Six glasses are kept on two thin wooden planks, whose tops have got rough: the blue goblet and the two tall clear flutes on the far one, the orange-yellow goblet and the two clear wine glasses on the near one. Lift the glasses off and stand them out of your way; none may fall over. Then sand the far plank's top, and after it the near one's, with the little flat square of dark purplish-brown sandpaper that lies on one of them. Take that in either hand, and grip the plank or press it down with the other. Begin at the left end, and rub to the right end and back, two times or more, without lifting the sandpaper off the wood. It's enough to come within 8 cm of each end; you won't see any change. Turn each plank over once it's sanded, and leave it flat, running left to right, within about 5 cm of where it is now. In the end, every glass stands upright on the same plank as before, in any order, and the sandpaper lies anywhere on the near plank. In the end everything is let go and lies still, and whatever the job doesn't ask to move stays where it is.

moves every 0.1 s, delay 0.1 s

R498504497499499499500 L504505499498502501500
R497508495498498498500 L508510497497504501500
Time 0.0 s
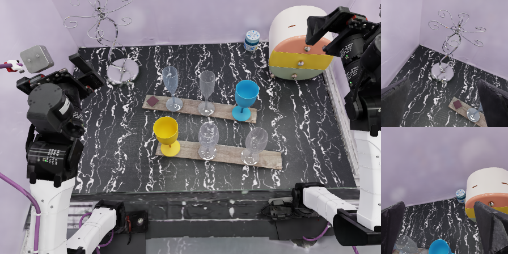C561 R578613382496491600595532506091 L425624358467501594592477532091

R493519488495495496500 L517521494492509503500
R490527480493492493500 L524529491489513505500
R490523481494492493500 L522525492490512505500
R488526478493491491500 L523527491490513505500
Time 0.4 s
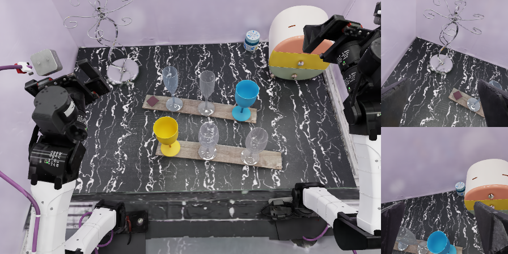C561 R577620378492498600595529509091 L430631357475508597595481526091

R487530478492489490500 L523528491489513506500
R487535479490489490500 L524529491489514506500
R484539476489487489500 L526531490488515506500
R484538475489487488500 L526532489487515507500
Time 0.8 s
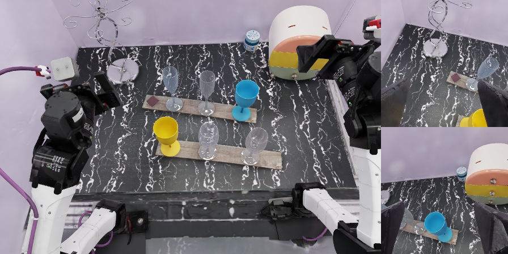C561 R574628372483507598596524515091 L437639355487517598598487516091

R485537476489488489500 L524530489488515506500
R483538475489487488500 L525531489488515506500
R483540474488486488500 L524532489488515506500
R484538476489487489500 L524529489489515506500
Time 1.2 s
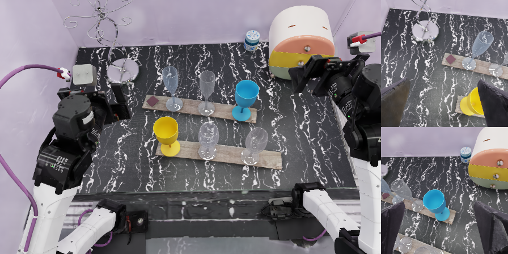C561 R571638366475517595596517522091 L444648353498528596600493504091

R485539475489487489500 L525530488488516506500
R485540475489486488500 L525531489488516506500
R486537476490487489500 L524530490488515506500
R486538475489487489500 L526532490487515507500
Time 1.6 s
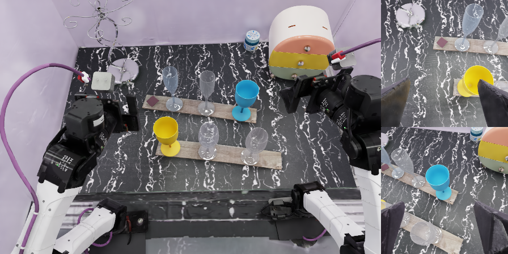C561 R567649359466530589594512532091 L451656350510539592599497490091

R486539474489487489500 L527534490487516507500
R488537476490489489500 L525532491488515506500
R491538476490490488500 L523534490488515506500
R492538476490490488500 L523533490488515506500
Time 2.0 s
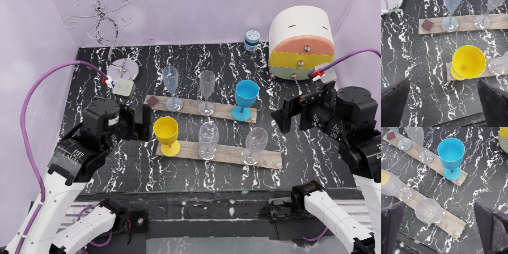C561 R561660349456543579589507546091 L459667347522553582597500474091

R494537479490492488500 L523530490489515505500
R495539478490492488500 L521532491488515506500
R496538479491492488500 L517532493489515505500
R497536481491493489500 L514530493490514505500
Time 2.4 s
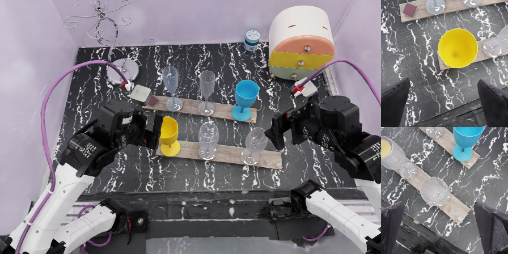C561 R557670343452554569584504555091 L465675346528562573593501463091

R500525488494496492500 L510522494493511503500
R501521492495497494500 L508513496496509502500
R501519494496498495500 L505509498497507501500
R500519494496497495500 L503506498498506501500
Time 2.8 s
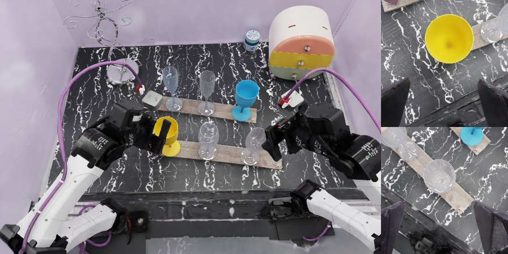C561 R556680339453563561580501560091 L468684344532570564589501454091

R499517494496496495500 L503506499498505501500
R499513496497497496500 L501506500498504501500
R499511496497497497500 L500506501499503501500
R499512497498497497500 L499504501
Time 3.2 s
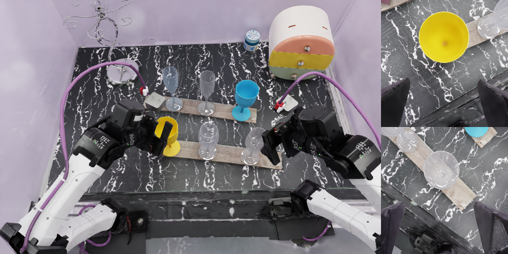C561 R556684338453567558579501562091 L469685344534572561587501450091

R499512497498496497500 L500503501
R499512498498496496500
R499508498499496497500
R498504499499496498500
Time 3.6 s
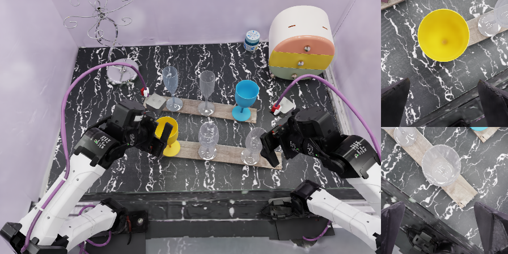C561 R557687337455570556578501562091 L469686343534572560587501450091

R498503499499497499500 L500499502
R498502499500497499500 L500499502
R499502500 L500499502
R499502500 L500499502
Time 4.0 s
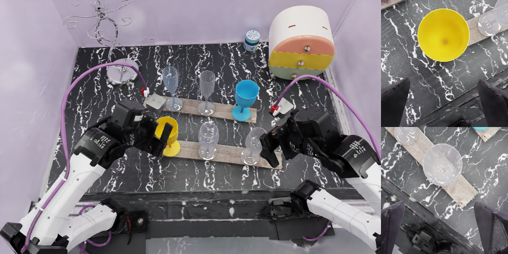C561 R556688337454570555577501563091 L468686344534572560586501449091

L501499501
L501498501
L501498501
L501498501
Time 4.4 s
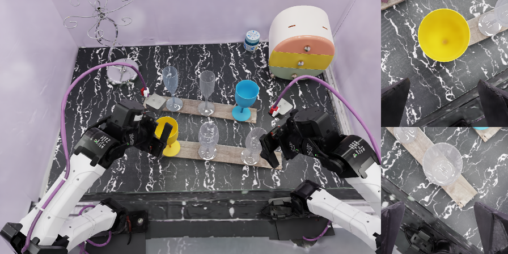C561 R556688337454570555576500564091 L468686344535572560586501449091

hold
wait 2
R497503503 L502503503
R496507505 L504507506
R492517511 L508517513
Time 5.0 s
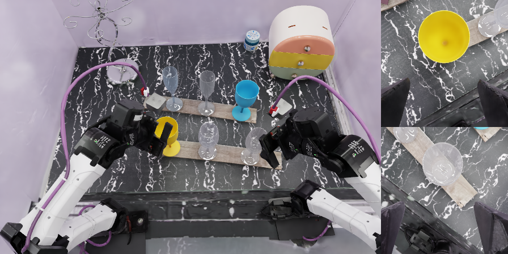C561 R556689337455571554576500565091 L469686344535571561586501449091

R488523516 L512526519
R485526521501501501500 L515530523
R484523522502501502500 L515526524
R486513520503501503500 L513518521
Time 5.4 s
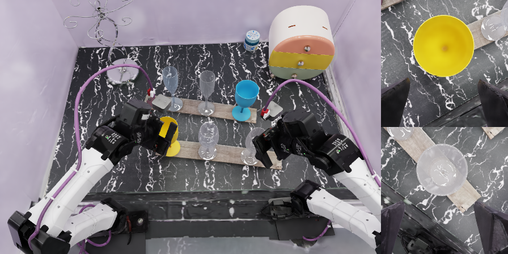C561 R553699341456574551576500565091 L472696349533574558586501449091

R488508518505502504500 L512511518503500497500
R489505516505502504500 L510509516503500498500
R491505515504502504500 L509510514
R492505513503502503500 L507511512
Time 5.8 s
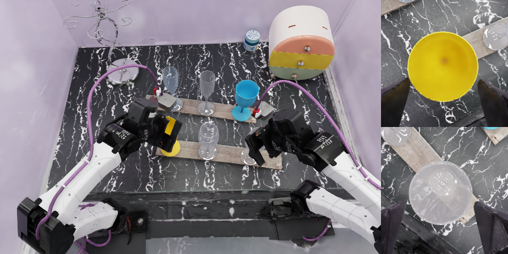C561 R550704344456573552576500565091 L474700354535572560586501449091

R493504511503502503500 L506509510
R495502509503502502500 L504506507
R496501508502502502500 L504506506
R495501508502502502500 L504507506
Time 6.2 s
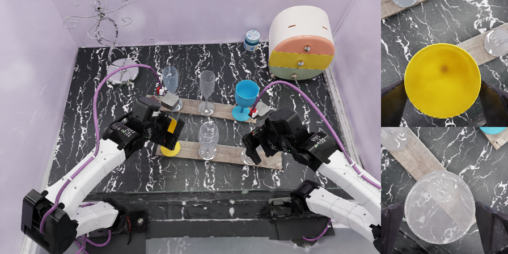C561 R549707346456573552576500565091 L476702356535572560586501449091

R495503508 L504509506
R496503507 L503509505
R497500505 L502506503
R498498504 L501504502
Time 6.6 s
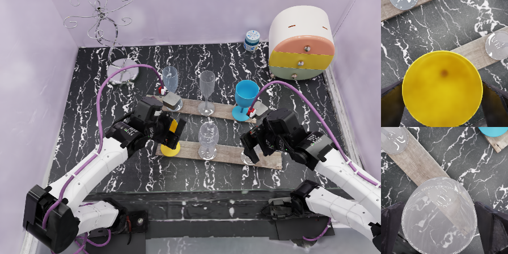C561 R548708348455573552576500565091 L477704358535572560586501449091

R499497503 L500502501
R500497503 L500503500
R500497502 L500503500
R500498502 L500503500
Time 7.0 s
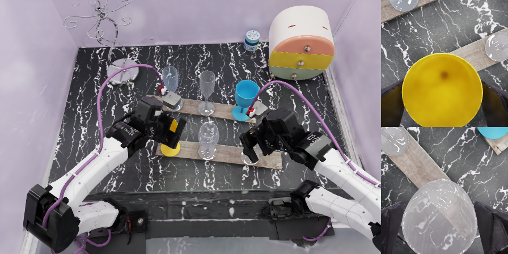C561 R547708348455572553576500565091 L477704358535571561586501449091

R501498502 L500503500
R501498501 L500502499
L500501499
L500501499
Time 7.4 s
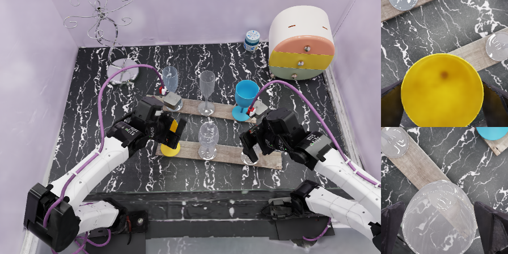C561 R547708348455572553577500564091 L477704358535572560586501449091

hold
hold
hold
hold
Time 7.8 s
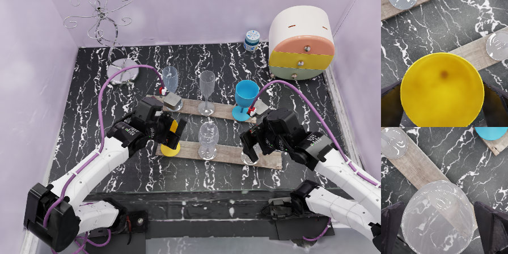C561 R547708348455571554577500564091 L477705358535572560586501449091

hold
R500500500500500500465 L500499500500500499477
R500501500500500500465 L500499500500500499477
R500500500500500500474 L500499500500500499483
R500500500499499500489 L500499500500500500490
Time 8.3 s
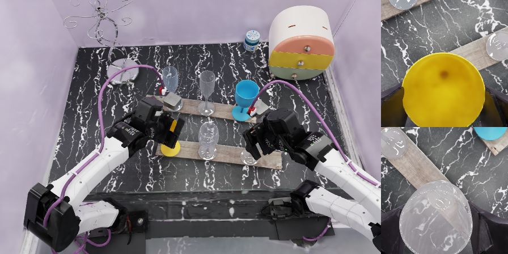C561 R547708349455571554577500563068 L477705358535572560586501449079

R500500500499499500489 L500499500500500500490
R500500500500499500489 L500499500500500500490
R499495499501499501490 L500494500501500499490
R499489499502499502490 L500489500503500498490
R500472500503500503490 L500474500504500497490
R500455501504500503490 L500459500505500497490
R506435506505503504490 L495440502504498497490
R511423510505506504490 L491424506504497497490
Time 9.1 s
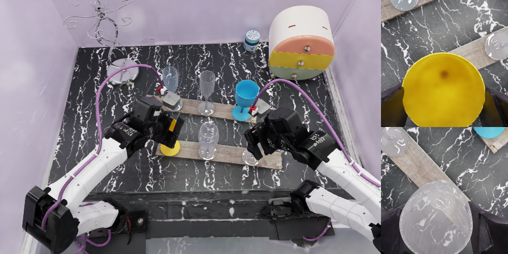C561 R548700348455570555577500563068 L477699358536571561586501449079

R524443514503511502490 L477437510503492498490
R535469514500514499490 L463461510500488500490
R541491513498515498490 L454488508496486502490
R541498512498514498490 L452497507495485502490
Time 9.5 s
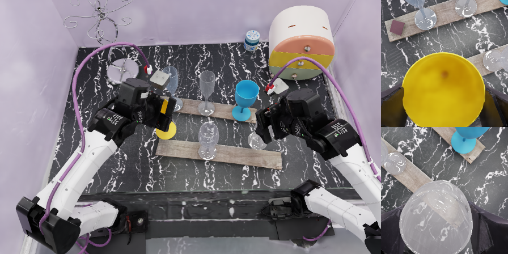C561 R557687353463568564587501550068 L469684363530567568591500459079

R537494515500513499490 L454494510499485501490
R534492517502513500490 L456491513501486500490
R522491513503508500490 L471490509502491500490
R522491514503508500490 L470491510502491500490
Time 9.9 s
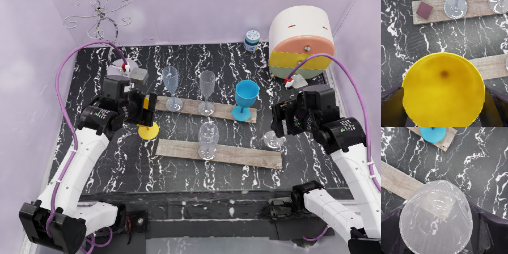C561 R569688357476570567594501533068 L454685366517569570597500476079

R524491516504509500490 L469492511502490500490
R532492520504512500490 L459493515502487500490
R525491518504509500490 L468493513502490501490
R524490519505509500490 L470493515502490501490
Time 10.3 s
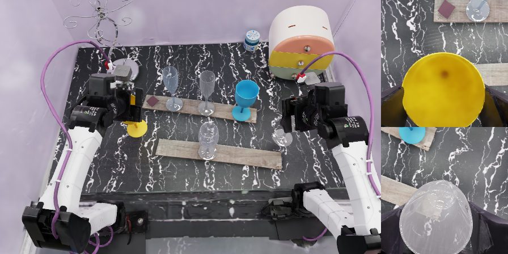C561 R577689360484571569598501521068 L445686368510570571599499487079

R524489521506509500490 L469493517503490501490
R532488525506512500490 L459492521504487501490
R526488522506510499490 L467489519505489501490
R527487523507510499490 L468489520505490501490
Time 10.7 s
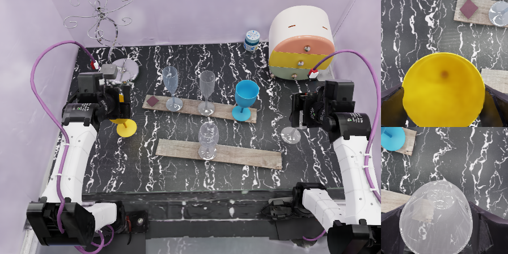C561 R585691363493572569600502508068 L434688370501572570600499499079

R528485524508510498490 L467489522505490501490
R536485526508514498490 L459489524505487501490
R543487529507517498490 L460498524505487501490
R545486531507518498490 L467505522505489502490
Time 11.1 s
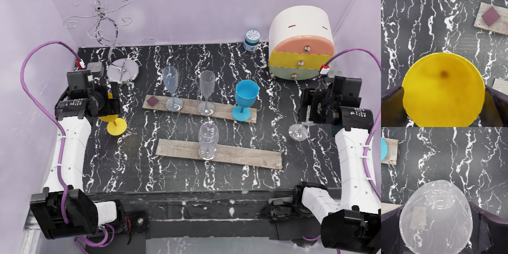C561 R595693367502573568600502495068 L423691374492573568599499513079

R544484530508518497490 L473508519504491502490
R542491529508517497490 L481518514502493501490
R539498527507516497490 L485526509500495501490
R535503524506515497490 L490527506500496501490
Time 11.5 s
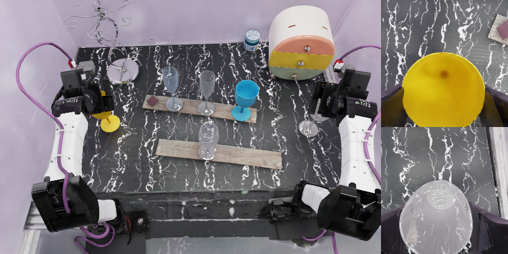C561 R605695373514573567598501479068 L417696378488572568598499518079

R527510519505511498490 L492519506501497501490
R518513514504508498490 L493509507502497501490
R513514510504505499490 L493503508503497501490
R510510509504504499490 L493501506502497501490
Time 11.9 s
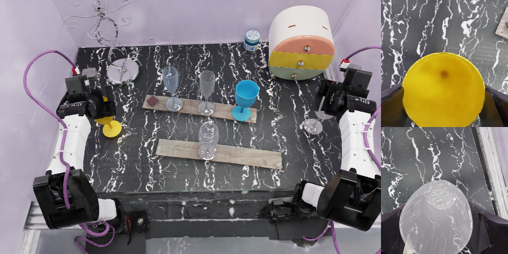C561 R610701376519573565596501472068 L417702378488573568598499518079

R510506509504503498490 L494503504501497501490
R509503509504503498490 L494503503500497501490
R509503508503503498490 L494503503500497501490
R508504507503503499490 L494502503500497501490
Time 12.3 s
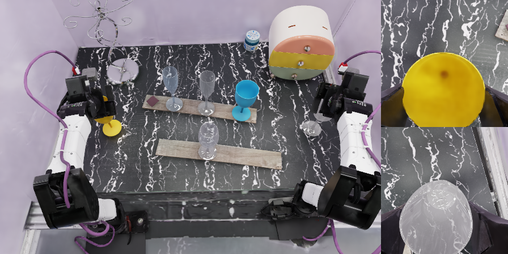C561 R611704377519573565596501471068 L417703378488572568598499518079

R508505506503503499490 L494501503501497501490
R507505506503503499490 L494500502501497501490
R507502506503503499490 L495500502501497501490
R507499506503502499490 L495500502
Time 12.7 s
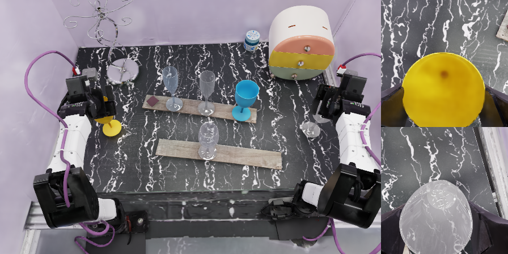C561 R611707377519574565596501471068 L416703379487572568598500519079

R507496506503502498490 L496500502
R507496506503502498490 L498500501
R507496506503502498490
R507496505503502498490
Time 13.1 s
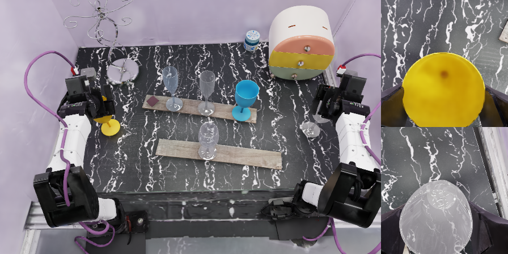C561 R611706377520573565596501471068 L415703379485572568598500521079

R506497505502502499490
R505498503
R503499502
R501498501
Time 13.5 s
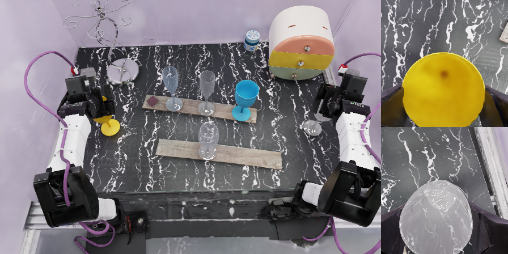C561 R612706378521572566595500469068 L415703379485572568598500521079

R500497501
R500497501
R500497501
R500497501
R500497501
R500497500
R500498501
R500497500
R500498500
R500498501
R500498501
R500498501
R500498500
hold
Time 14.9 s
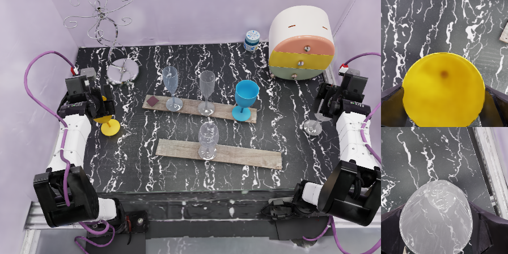C561 R613706378522572566595500469068 L415703379485572568598500521079

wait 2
R499503499 L500503499
R499506499 L500506499
R499510499 L500510498
R499514499 L500513498
R499517498 L500512499
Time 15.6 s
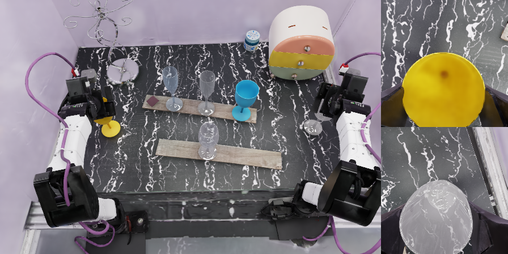C561 R613706379522571567595500469068 L415706378485573567598500521079

R498521497 L500510501
R498519496 L499504502
R498515497 L500504501
R498511498 L500504499
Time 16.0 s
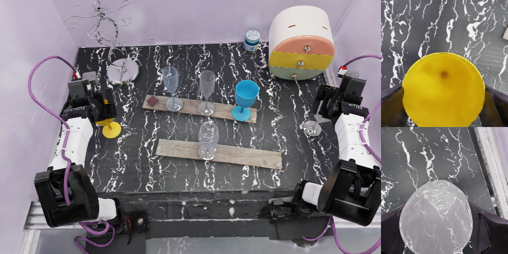C561 R613708378522571566595500469068 L415707379485572568598500521079

R498511498 L500504498
R498512497499500500523 L500504498499500500514
R498512497499500500523 L500504498499500500513
R498511496499500500521 L500504498499500500511
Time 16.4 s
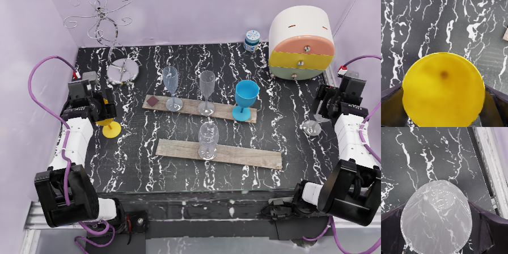C561 R613709379522570568595500469089 L415708379485572568598500521090

R498509495 L500503498
R498505496
R499502497
hold
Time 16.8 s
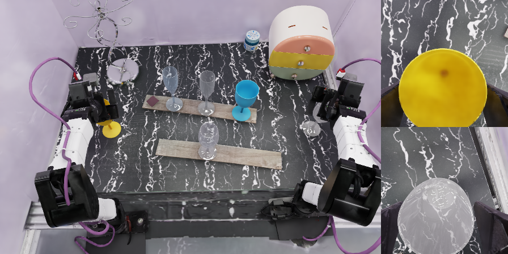C561 R613711378522571567595500469090 L415709378485572568598500521090

R500500498
R500500498
R499496495 L500494497
R497492492 L501490494
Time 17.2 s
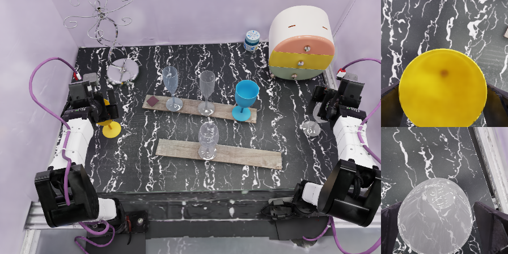C561 R613710378523571567595500468090 L415709378485572568598500521090

R494478483 L503476485
R491465475 L505465476
R488448466 L507450465
R485436462 L508438460
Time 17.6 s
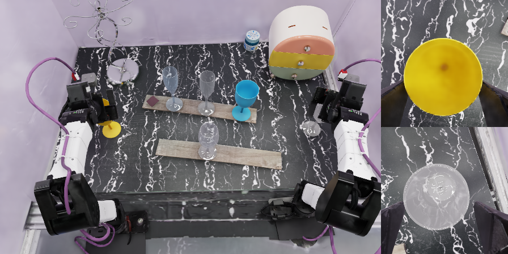C561 R611703373523570568595500468090 L416702373485571569598500521090

R468441470500494501500 L521439458498505500500
R453454477500488502500 L534449455496509499500
R445477491500485503500 L545474460493513499500
R446491501500484503500 L550491467492516499500
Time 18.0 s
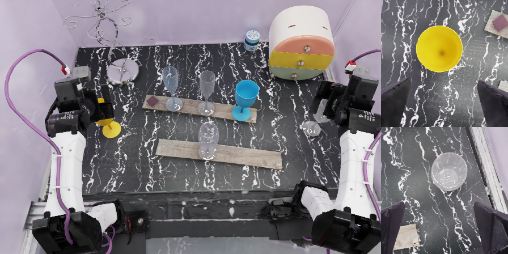C561 R600684367517564575597501477090 L424682364489567574599500514090

R453495509502486502500 L548501474492515499500
R469495510503491501500 L533502482493510500500
R469493513505491501500 L531500485495509500500
R467491517507490501500 L533498486497510500500
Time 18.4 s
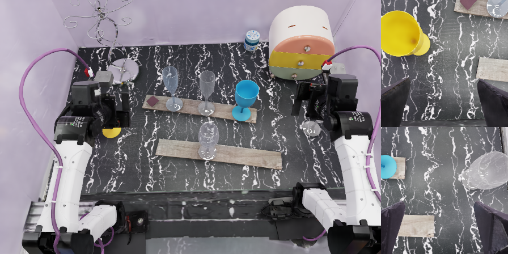C561 R588684368505564577600503491090 L438683359502570571600500497090

R459491520509487501500 L540495485498512501500
R467493518507490501500 L532494487498510500500
R468495519507490500500 L530495488498509501500
R466494521508490500500 L530494489498509501500
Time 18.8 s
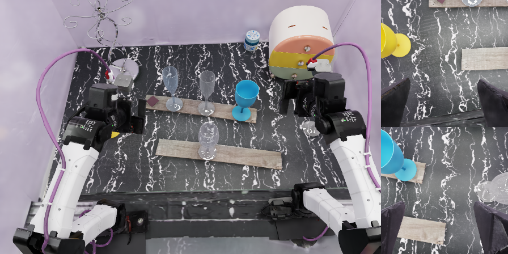C561 R577681371495558582600504504090 L450683356513571569598500482090

R457494523509487500500 L539492488499512501500
R466496519507490500500 L531492490499509500500
R466495520507490501500 L530493492499508500500
R465495521508489501500 L531494492499508501500
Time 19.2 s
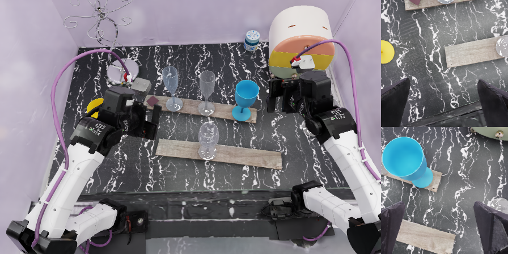C561 R566680375484552584599504516090 L461682352522571567595500469090

R457495523509486500500 L540494491499512501500
R464497518507488500500 L532494493499510501500
R470501516508488500500 L530493494499509501500
R474505514508488499500 L533491495500509500500
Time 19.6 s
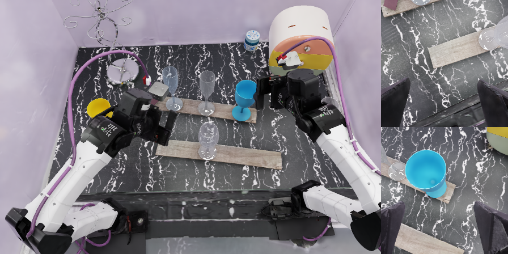C561 R556679380475547585596504526090 L472682349530572562590500456090

R472510514509485499500 L542490492500512500500
R474507511508486499500 L535492494500510500500
R479505509507488499500 L534493495501509500500
R484503507506490499500 L535492496501510499500
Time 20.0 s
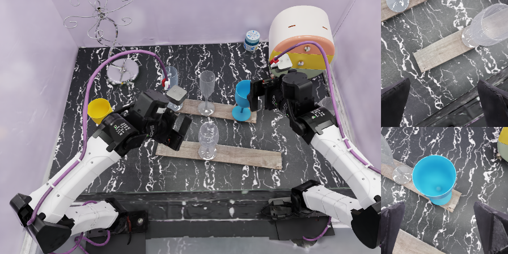C561 R552683382469543585594502533090 L483682346538573557583501444090

R487503506505491499500 L539490496502511498500
R489505504504491499500 L537490497502510498500
R490504503503493499500 L530495499502510498500
R492501503503494499500 L525498499502510498500
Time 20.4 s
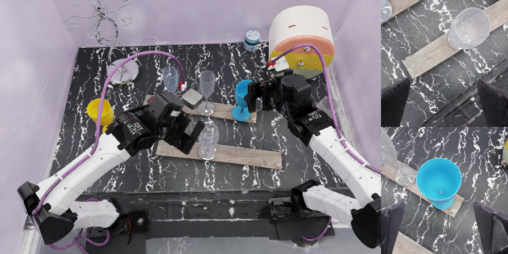C561 R550685382464540584592502538090 L493682344543573553577501436090

R493499503502495499500 L522500500502510498500
R495499504502496499500 L520502499501510498500
R495500503502496499500 L518505498500509499500
R495500503502496499500 L515507498500508500500
